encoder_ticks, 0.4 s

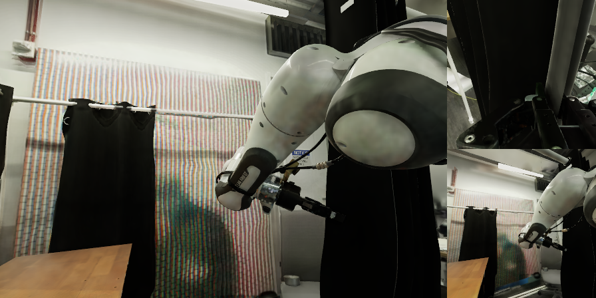R joints -86 -43 92 -113 -12 73 -62, 370 -20 236, -56 -72 -42, -78 62 -2, 9. Camera -77 504 328, 90 -39 17, -39 -92 -5
1065,1562,3094,766,1910,2878,1346,9

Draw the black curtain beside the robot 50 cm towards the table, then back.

1032,1637,2982,625,1765,3092,1285,0
